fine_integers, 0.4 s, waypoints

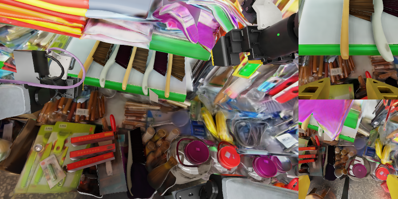R 270 -275 312, 48 1 -88, -2 -100 -3, 93. L 446 151 72, 69 -27 -67, -36 -93 1, 41. Camera 49 16 537, 51 -23 -83, -22 -97 13
27023,-27450,31150,-30238,390,-7727,9300,44591,15072,7151,26870,-4958,11967,4060

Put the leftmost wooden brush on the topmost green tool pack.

27022,-27449,31151,-30238,390,-7727,9300,49056,13345,6947,26440,-5031,12633,4026
